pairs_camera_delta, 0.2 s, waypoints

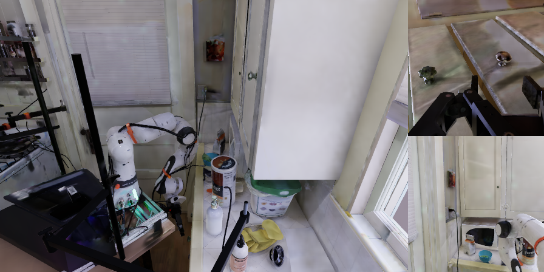R -125 563 1325, 36 71 -60, -3 66 75, 58. Camera 892, 0 -89 -46

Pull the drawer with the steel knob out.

position x=+36 y=+96 z=-46 rotation rx=-4.6 ry=-1.1 rz=-3.8 grip=-1
